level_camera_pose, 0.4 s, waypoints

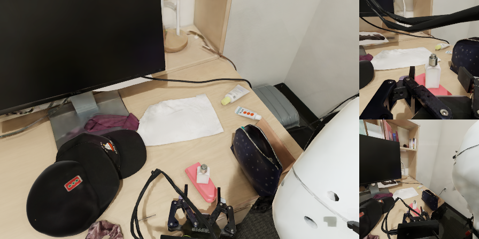R 53 573 231, 9 13 99, 100 1 -9, 71. Camera 686, 0 79 61, 100 0 0
R513643308509513599600501491071

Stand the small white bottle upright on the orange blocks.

R514643308510511599599501489070
